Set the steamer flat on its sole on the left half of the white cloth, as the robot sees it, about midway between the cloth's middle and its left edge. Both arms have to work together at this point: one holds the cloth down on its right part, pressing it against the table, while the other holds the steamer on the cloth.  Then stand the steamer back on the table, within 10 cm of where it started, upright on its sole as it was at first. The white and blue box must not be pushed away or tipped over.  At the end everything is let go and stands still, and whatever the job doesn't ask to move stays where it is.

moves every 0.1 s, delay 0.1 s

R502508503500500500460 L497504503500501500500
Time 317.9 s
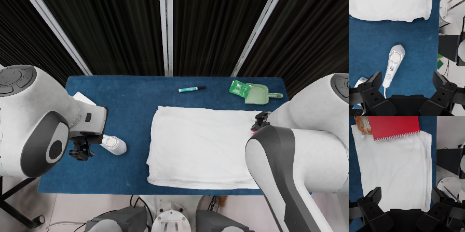C568 R563645286498600501492501400085e557562167 L439649292499600498493498400085e431561175

R505516505500500500460 L494509506500503500500
R509529510500500500460 L489517510500506500500
R513542513499500500460 L484525513500508500500
R516548514498500499460 L482530514499508500500
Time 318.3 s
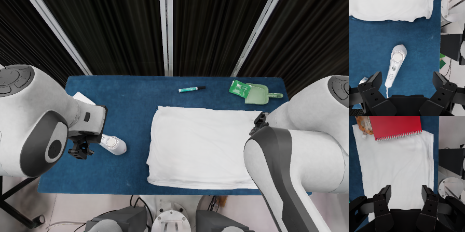C568 R563648287498600503492503400047e557561168 L438649293500600500490500400085e431561176

R519552515498499499460 L480535515498509500500
R521552516498499499473 L479537516498510501500
R522552517498498498488 L478539518498510501500
R520540512498498498500 L482532513498508501500
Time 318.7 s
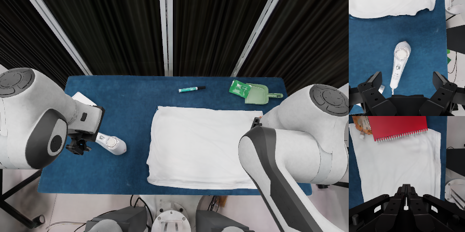C568 R566661292498600503490503401001e558557177 L433657298501600501482501402085e430558183

R519541512498498498500 L482532513498508501500
R519542512498498498500 L482533513499509501500
R520547513498498498499 L480535515499511501500
R518540510498498498499 L483530511499509501500
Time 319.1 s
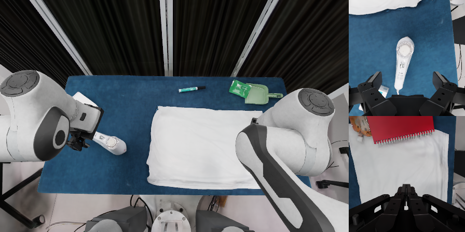C568 R569671295498600502490502401001e559555189 L429665302501600501474501403085e430556192

R518543509498498498499 L483533510498509501500
R518545510498498498499 L484535511499509501500
R519549511499497498499 L483538513499510501500
R517541509499497498499 L486532510499508501500
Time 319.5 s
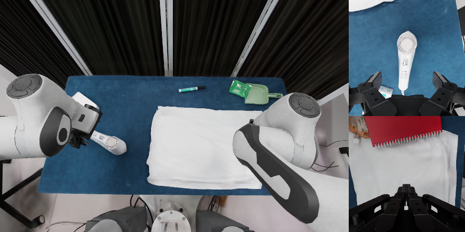C568 R571681298498600502489501401001e560553199 L425672305501600501467502406085e430554199

R515541507498497498499 L489532507498506501500
R513538506498498498499 L492529506498505501500
R512534507 L494526506499504501500
R512531507 L495523505499504501500
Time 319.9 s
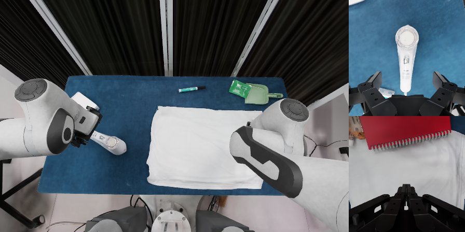C568 R574693300499600501490501401001e561554212 L422681308501600501461501408085e430553209

R512527506 L496520504499503501500
R511521505 L497516503
R510518504 L497514502
R509516504 L498513502
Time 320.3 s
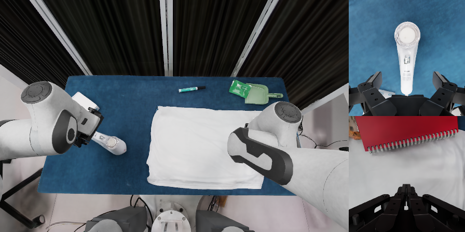C568 R575700301500600500490500401001e562555220 L421685309500600501460501409085e430554213

R508515503 L498513501
R508516502 L499514501
R507516502 L499514501
R507516502 L499514500
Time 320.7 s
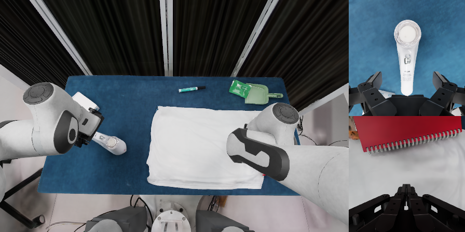C568 R575702301500600500490500400001e562556223 L421687309500600501459501409085e430554215

R507513502 L500512500
R507510502 L500510500
R507508503 L500508500
R507506503 L500507500
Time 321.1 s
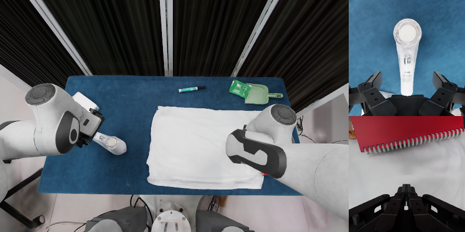C568 R575704301500600500490500400001e562557225 L420688309500600501459501409085e430554217

R506506502 L500507500
R504505501 L501506500
R502503501 L501505500
L502503500
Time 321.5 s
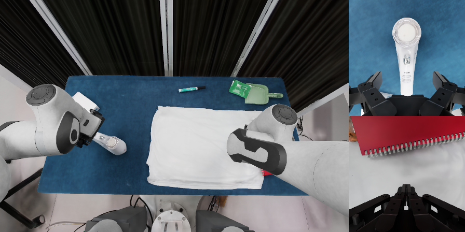C568 R577706301500600500492500400001e563557227 L420689309500600500458500409085e430554218

hold
R499498500
R498498499
R498499499
R498499499
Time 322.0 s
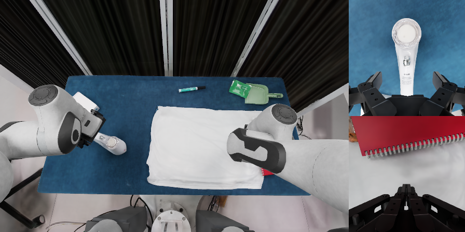C568 R577706302501600500492500400001e563557228 L420690309500600500458500409085e430554219

R498499499
R498499499
R498499499
R498499499
R498499499
R498499499
R498505499 L500506499
R498511499 L500512499
R498520499 L500523499
R498527499 L500531498
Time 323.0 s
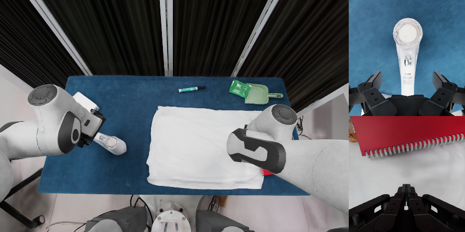C568 R577707302501600500492500400001e563558228 L421690310500600501458501409085e430554220

R498530499 L500535497
R498524500 L500529497
R499520501 L500525497
R499516502 L501520498
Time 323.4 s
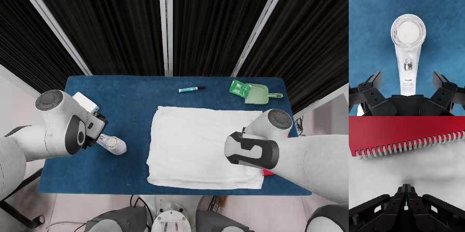C568 R577713301501600500491500400001e563560234 L421698310500600500458501409085e431555226

R499513504 L501518498
R499511504 L501513498
R499511504 L500513498
R500513505 L500512498
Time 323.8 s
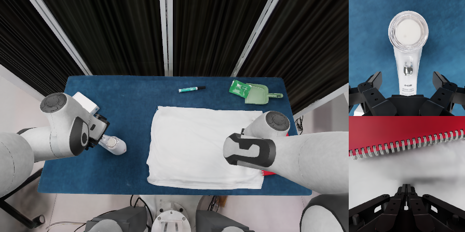C568 R577715300501600500491500400001e564561236 L421702310500600500459500409085e431556231

R500513505 L501512498
R500514505 L501510498
R500515505 L501508498
R500514505 L501507498
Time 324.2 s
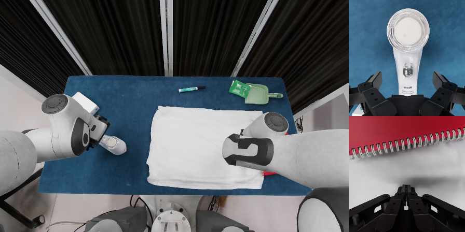C568 R577717300501600500492500400001e564562238 L420703310500600500459500409085e432556232

R500511505 L501506498
R500509505 L501505499
R500509505 L501505498
R500509505 L501504498
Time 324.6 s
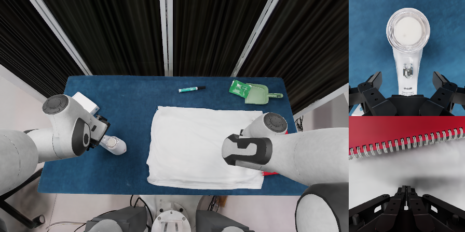C568 R577718300501600500492500400001e564562239 L420704310500600500458500409085e432557233

R500509505 L501502498
R500509505
R500509505
R500509505
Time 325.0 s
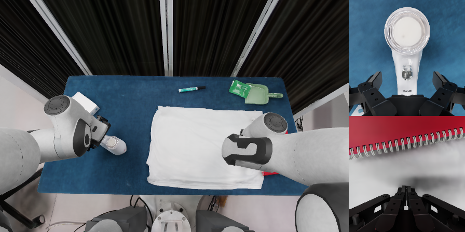C568 R577718300501600500492500400001e564562239 L420705309500600500458500409085e432557234

R500509505
R500509505
R500509505
R500509505
R500509505
R500509505 L501499500500500500460
R500509505 L501499500500500500460
R500509505 L500499500500500500460
R500509505 L500499500500500500460
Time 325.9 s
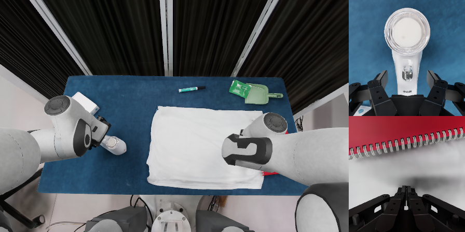C568 R577718300501600500492500400001e564562239 L421705309500600500458500409058e432557234

R500509505 L500499500500500500460
R500509505 L500499500500500500460
R500509505 L500499500500500500467
R500509505 L500499500500500500467
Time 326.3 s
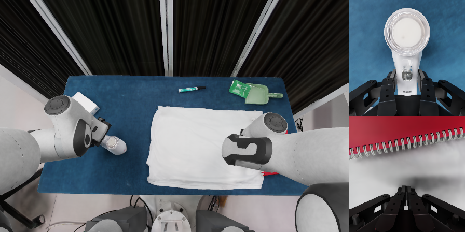C568 R577718300501600500492500400001e564562239 L421705309500600500458500409033e432557234

R500509505 L500499500500500500467
R500509505
R500509505
R500509505
R500509505
R500509505 L500493500
R500509505 L500488500
R500509505 L500476500
R500509505 L500465500
R500509505 L499460501
R500509505 L498460502
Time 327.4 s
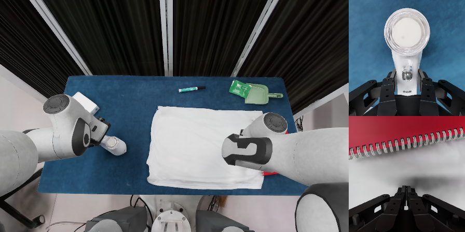C568 R577718300501600500492500400001e564562239 L421703309500600499457499410033e432556231

R500509505 L496469502
R500509505 L495479501
R500509505 L494487500
R500509505 L494491500
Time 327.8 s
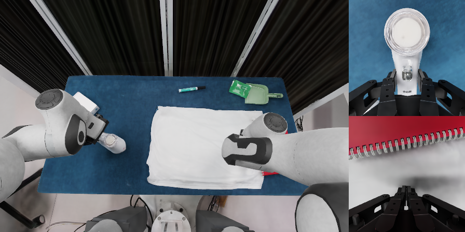C568 R577718300501600500492500400001e564562239 L422696309501600500457501410033e431555224

R500509505 L495493500
R500509505 L496493501
R500509505 L498495501
R500509505 L499496502
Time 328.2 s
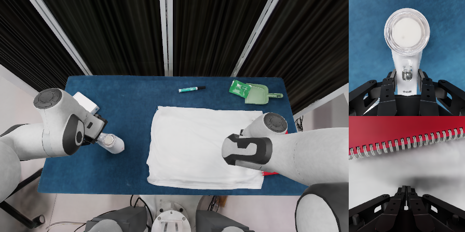C568 R577718300501600500492500400001e564562239 L421694309500600500458500409033e430554223

R500509505 L500498501
R500509505
R500509505
R500509505
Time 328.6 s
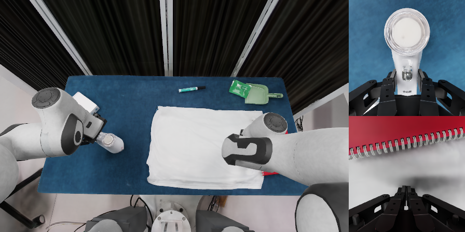C568 R577718300501600500492500400001e564562239 L421693309500600500458500409033e430554222

R500509505
R500509505
R500509505
R500509505
R500509505
R500509505
R500509505 L506501501
R500509505 L512501501
R500509505 L525500501
R500509505 L537500501
R500509505 L547500500
R500509505 L552499499
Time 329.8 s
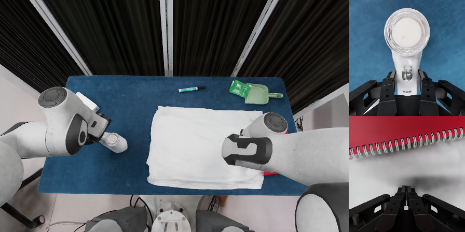C568 R577718300501600500492500400001e564562239 L426693309499600500459500409033e431554222

R500509505 L549499498
R500509505 L548499497
R500509505 L548498497
R500509505 L550498497
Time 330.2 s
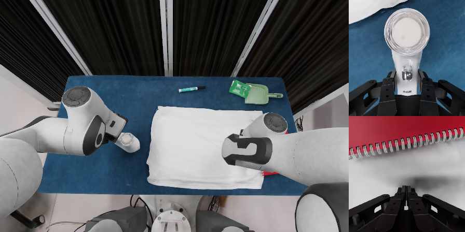C568 R577718300501600500492500400001e564562239 L440693309499600500458499409033e434554222

R500509505 L542497499
R500509505 L547497501
R500509505 L550497502
R500509505 L554497502
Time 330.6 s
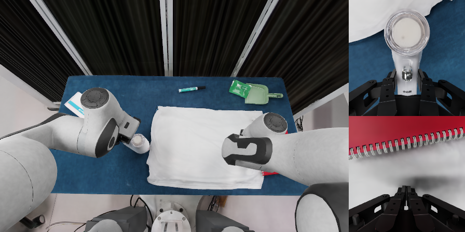C568 R577718300501600500492500400001e564562239 L451693308498600500458499409033e436554222

R500509505 L547498502
R500509505 L548499502499500497490
R500509505 L550501502499499497490
R500509505 L554502502499499497490
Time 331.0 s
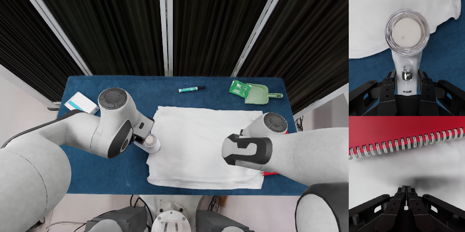C568 R577718300501600500492500400001e564562239 L463691308498600501457500410033e438554221

R500509505 L546504503498499498490
R500509505 L549506503498499498490
R500509505 L551508504498499498490
R500509505 L556509504498499497490
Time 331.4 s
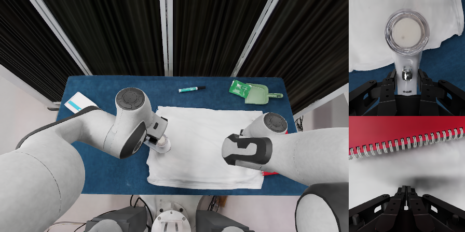C568 R577718300501600500492500400001e564562239 L475689308498600502458501409033e440554222

R500509505 L547509504497500497490
R500509505 L549510503497500498490
R500509505 L551512503497499498490
R500509505 L546512503497499498490
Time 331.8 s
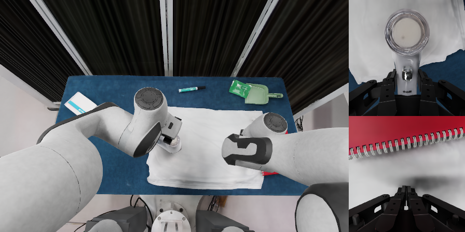C568 R577718300501600500492500400001e564562239 L486689308498600502458501409033e443555225

R500509505 L543519503497500498490
R500509505 L538526503498500498490
R500509505 L528525503
R500509505 L523527504
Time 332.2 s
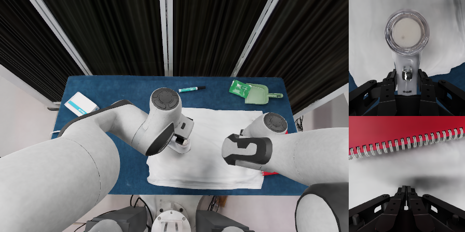C568 R577718300501600500492500400001e564562239 L496692307499600501458500409033e446557229

R500509505 L519526505
R500509505 L516525505
R500509505 L515525504
R500509505 L514520504
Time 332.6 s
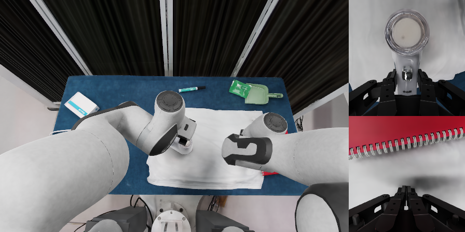C568 R577718300501600500492500400001e564562239 L498697307499600500458500409033e448558234

R500509505 L513520503
R500509505 L513519504
R500509505 L513519504
R500509505 L512519504
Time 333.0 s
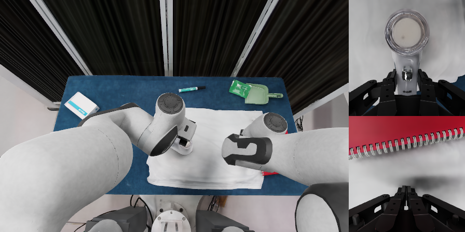C568 R577718300501600500492500400001e564562239 L498700307499600500458499409033e449559236

R500509505 L512520503
R500509505 L512519503
R500509505 L511517504
R500509505 L511514504
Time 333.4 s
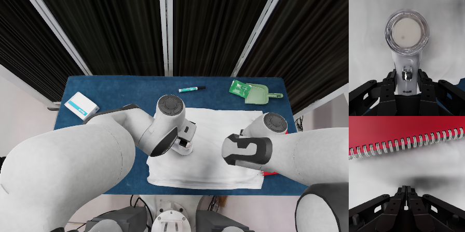C568 R577718300501600500492500400001e564562239 L498702307499600500458499409033e450560238

R500509505 L511512504
R500509505 L511511504
R500509505 L511510504
R500509505 L509510503
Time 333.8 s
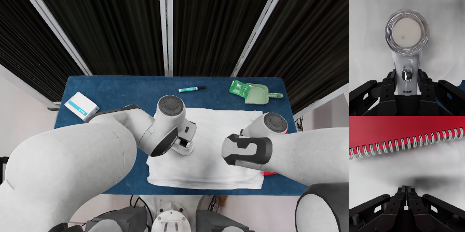C568 R577718300501600500492500400001e564562239 L499703308499600500458500409033e451561239

R500509505 L507508502
R500509505 L504506500
R500509505 L502506499
R500509505 L501505499
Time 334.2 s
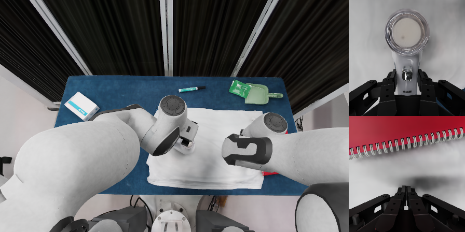C568 R577718300501600500492500400001e564562239 L501704309500600501458501409033e452561241

R500509505 L501505499
R500509505 L501505498
R500509505 L501505499
R500509505 L501505499
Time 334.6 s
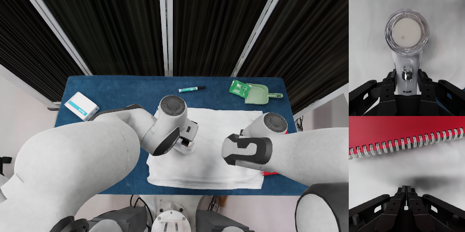C568 R577718300501600500492500400001e564562239 L501704309500600501458501409033e452561241

R500509505 L501505499
R500509505 L501505499
R500509505 L501505499
R500509505 L501505499
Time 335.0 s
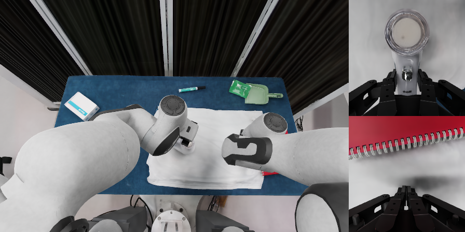C568 R577718300501600500492500400001e564562239 L501704309500600501458501409033e452561241

R500509505 L501505498
R500509505 L501505499
R500509505 L501505499
R500509505 L501505499
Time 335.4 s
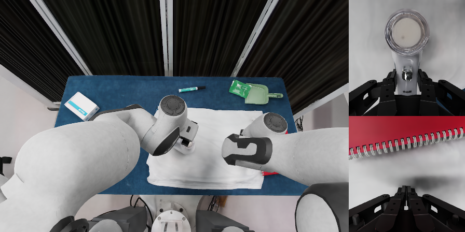C568 R577718300501600500492500400001e564562239 L501704309500600501458501409033e452561241

R500509505 L501505498
R500509505 L501505498
R500509505 L501505498
R500509505 L501505498
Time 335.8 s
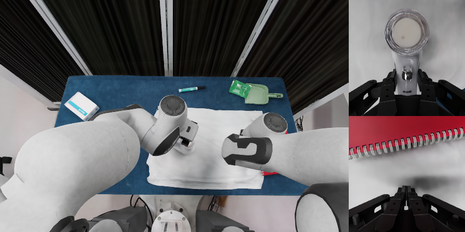C568 R577718300501600500492500400001e564562239 L501704309500600501458501409033e452561241

R500509505 L501505498
R500509505 L501505498
R500509505 L501505498
R500509505 L501505498
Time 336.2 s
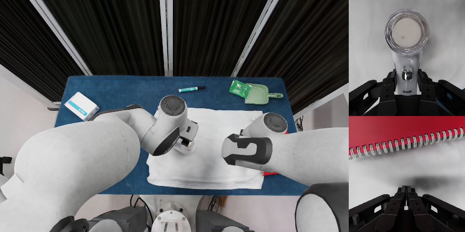C568 R577718300501600500492500400001e564562239 L501704309500600501458501409033e452561241

R500509505 L501505498
R500509505 L501505498
R500509505 L501505498
R500509505 L501505498
